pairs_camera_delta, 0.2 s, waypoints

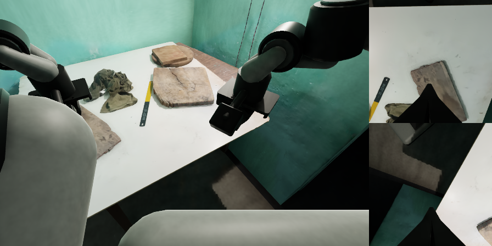R 122 6 414, 0 69 72, -79 -44 42, 0. L -238 5 411, 0 69 72, -86 36 -35, 0. Base. Camera 545, 0 -69 -72

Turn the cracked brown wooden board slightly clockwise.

R: position x=+0 y=+0 z=+0 | L: position x=+0 y=+0 z=+0 | base forward=+10 left=+0 turn_left=-0.3
